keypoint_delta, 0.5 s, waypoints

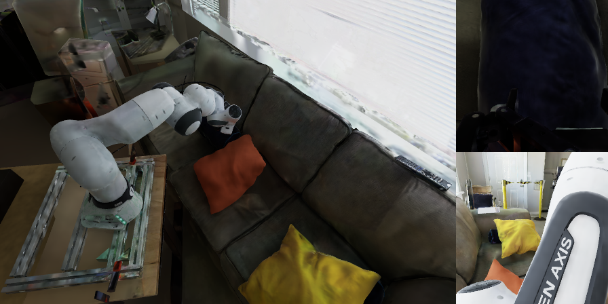R -32 1033 1052, -20 82 54, 80 -18 58, 88. Camera 1353, 0 78 63, 100 0 0

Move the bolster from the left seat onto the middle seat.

R497516515504499502497500496
